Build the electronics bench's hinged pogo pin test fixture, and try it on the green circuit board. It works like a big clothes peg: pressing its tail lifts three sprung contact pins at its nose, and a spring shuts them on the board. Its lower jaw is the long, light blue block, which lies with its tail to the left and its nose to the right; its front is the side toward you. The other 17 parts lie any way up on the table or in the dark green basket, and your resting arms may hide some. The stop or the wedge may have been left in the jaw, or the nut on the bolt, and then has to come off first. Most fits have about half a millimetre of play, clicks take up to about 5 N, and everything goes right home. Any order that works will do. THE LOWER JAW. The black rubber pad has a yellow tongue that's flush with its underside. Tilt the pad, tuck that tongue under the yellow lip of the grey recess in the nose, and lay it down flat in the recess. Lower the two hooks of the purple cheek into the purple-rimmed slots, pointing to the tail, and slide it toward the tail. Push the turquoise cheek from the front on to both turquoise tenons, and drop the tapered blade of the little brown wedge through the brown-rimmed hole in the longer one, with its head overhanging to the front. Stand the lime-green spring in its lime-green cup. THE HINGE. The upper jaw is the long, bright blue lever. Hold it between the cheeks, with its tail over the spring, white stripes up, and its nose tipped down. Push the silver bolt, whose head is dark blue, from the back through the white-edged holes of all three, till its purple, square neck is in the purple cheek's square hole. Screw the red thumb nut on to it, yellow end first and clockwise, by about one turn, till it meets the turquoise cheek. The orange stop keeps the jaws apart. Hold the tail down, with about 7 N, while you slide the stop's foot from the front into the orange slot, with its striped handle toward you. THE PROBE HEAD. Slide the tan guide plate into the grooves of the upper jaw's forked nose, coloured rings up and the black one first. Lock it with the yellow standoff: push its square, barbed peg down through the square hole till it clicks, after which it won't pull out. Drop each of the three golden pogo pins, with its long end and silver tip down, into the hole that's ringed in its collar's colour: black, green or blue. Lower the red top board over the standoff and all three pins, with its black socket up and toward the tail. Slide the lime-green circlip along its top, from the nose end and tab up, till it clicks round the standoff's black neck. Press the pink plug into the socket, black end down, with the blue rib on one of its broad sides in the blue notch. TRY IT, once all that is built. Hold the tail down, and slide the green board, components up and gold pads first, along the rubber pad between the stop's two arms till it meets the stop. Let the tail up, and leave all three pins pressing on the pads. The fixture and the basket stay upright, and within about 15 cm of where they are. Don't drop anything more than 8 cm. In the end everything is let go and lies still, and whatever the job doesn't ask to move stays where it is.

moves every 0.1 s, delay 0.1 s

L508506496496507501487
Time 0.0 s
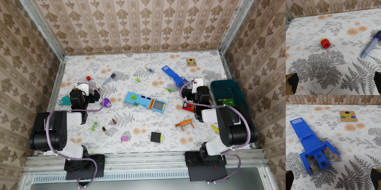C561 R560715381497543590600498504093 L407714380493541591600509504093

L516513492491514503487
L523515490489521505493
L528512490488526506500
L530503492490528508500
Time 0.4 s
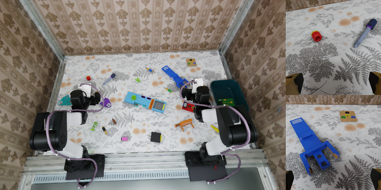C561 R560715381497543590600498504093 L412720376504551586599511489081

L532494495493529508500
L534489497495529508500
L537489495494530509500
L539491494493530509500
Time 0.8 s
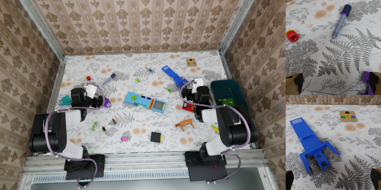C561 R560715381497543590600498504093 L419721376519560578592516465081

L541490493493530508500
L541491492494529507500
L541492490493528507500
L542495489492528507500
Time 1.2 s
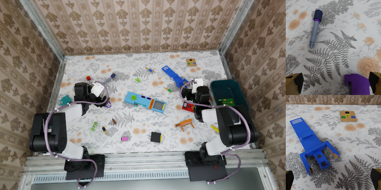C561 R560715381497543590600498504093 L430719375533567567578520441081

L542497488491528507500
L541502487490528507500
L541506485489528508500
L541506484488528508500
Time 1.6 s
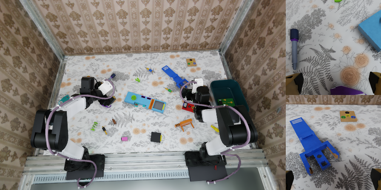C561 R560715381497543590600498504093 L442717375542573553560522423081

L541504483488528507500
L540504482488528507500
L539505481487527507500
L538506480487527507500
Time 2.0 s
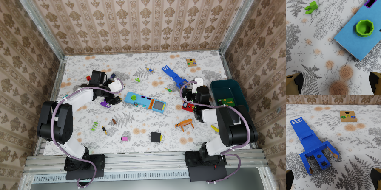C561 R560715381497543590600498504093 L455718374546581536536520409081

L536506479486527507500
L534507478486527507500
L533507478486527507500
L532508480487527507500
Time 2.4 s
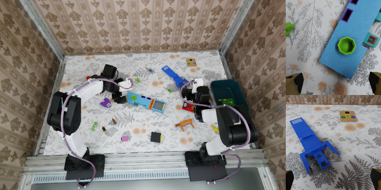C561 R560715381497543590600498504093 L466719374546587519512515402081

L531507482488526506500
L526507482488523505500
L521507481489520505500
L517507483490517504500
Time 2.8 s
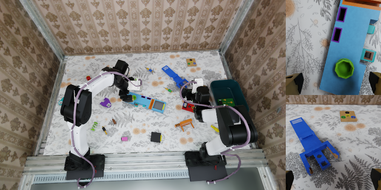C561 R560715381497543590600498504093 L477721374543590504487510401081

L514506485491515503500
L510505486491511502500
L508505486491510502500
L508506485491510502500
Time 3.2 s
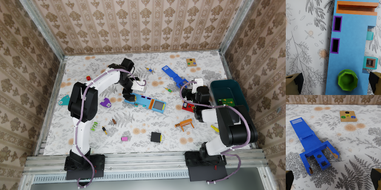C561 R560715381497543590600498504093 L480722375541591499478508403081

L508505485492509502500
L508507484492508502500
L507507484492507502500
L507507487492507502500
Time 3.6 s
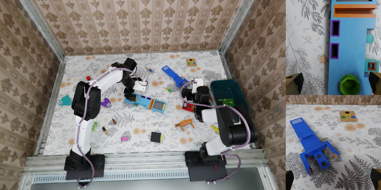C561 R560715381497543590600498504093 L482723375540592496473507404081

L506507487493506502500
L503506486493505501500
L501504485493504501500
L500503486493503501500
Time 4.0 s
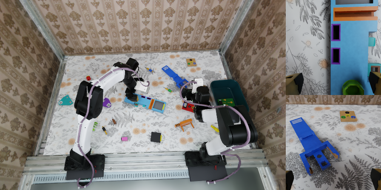C561 R560715381497543590600498504093 L483724375539592495470507405081

L500503486493503501500
L500503486493502501500
L501503488493502501500
L501502490494502500500
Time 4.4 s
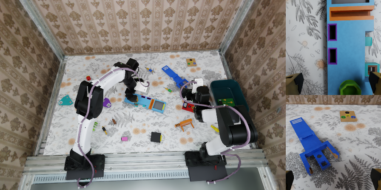C561 R560715381497543590600498504093 L483725373538592491469504405081

L501500493496501500500
L500499496
L500499498
L501499500
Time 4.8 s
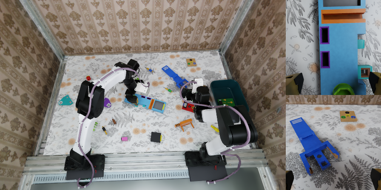C561 R560715381497543590600498504093 L483725371538592487468500405081

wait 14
L505504502502500499500
L510510503504499498500
L511514500503499498500
L508518496
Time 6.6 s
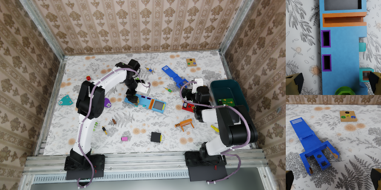C561 R560715381497543590600498504093 L486726371539591489467503406081

L504516496
L502514497499498500500
L502513499
L501513498
